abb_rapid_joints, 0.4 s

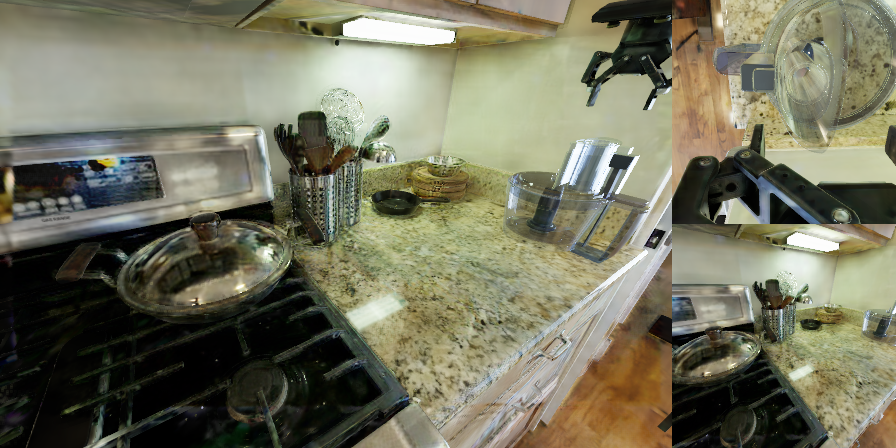R joints 28 -3 -59 -113 -3 112 59, 467 -295 319, 1 0 -100, 100 1 1, 88. Camera 199 507 365, 78 -42 -46, -47 -88 0
MoveAbsJ [27.9,-3.3,-59.4,-113.1,-2.5,112.4,58.7], vmax, fine, tool0;
g_MoveTo 88.0;

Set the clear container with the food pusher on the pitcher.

MoveAbsJ [28.7,-3.9,-59.6,-113.4,-4.1,111.8,60.3], vmax, fine, tool0;
